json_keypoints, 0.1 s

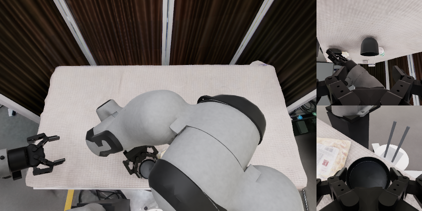R 200 31 34, -61 -48 -63, -63 78 2, 79. L 261 364 137, 37 -80 -47, 91 42 0, 85. Camera 110 -4 879, 41 0 -91, 0 -100 1
{"right": {"points": [273.7, 89.2, 108.9, 231.7, -7.3, 32.9, 169.2, 69.8, 34.3]}, "left": {"points": [217.0, 460.1, 193.6, 308.8, 385.5, 137.2, 213.4, 341.7, 137.7]}}

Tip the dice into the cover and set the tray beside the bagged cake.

{"right": {"points": [278.0, 97.9, 97.9, 240.3, -1.3, 21.1, 173.5, 79.7, 20.9]}, "left": {"points": [217.6, 460.7, 192.7, 309.4, 386.4, 136.2, 214.1, 342.5, 136.3]}}
